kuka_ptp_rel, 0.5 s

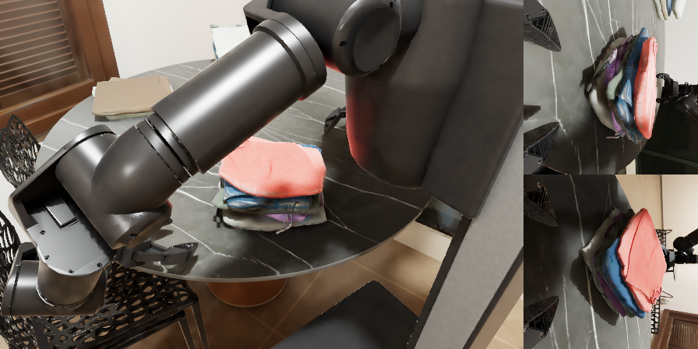R joints -44 -53 88 -60 -47 -43 64, 341 -176 48, -13 90 -42, 99 14 1, 92. L joints -5 68 -54 -58 51 -54 -66, 260 342 46, 13 -90 -42, -99 -15 0, 92. Camera -321 549 655, 65 -46 -60, -57 -82 0

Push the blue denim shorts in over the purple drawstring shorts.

R: PTP_REL {A1 -0.02, A2 0.10, A3 -0.04, A4 0.09, A5 -0.01, A6 0.04, A7 0.06}
R: GRIP(92.4)
L: PTP_REL {A1 -0.01, A2 -0.03, A3 -0.04, A4 0.03, A5 -0.05, A6 -0.01, A7 0.05}
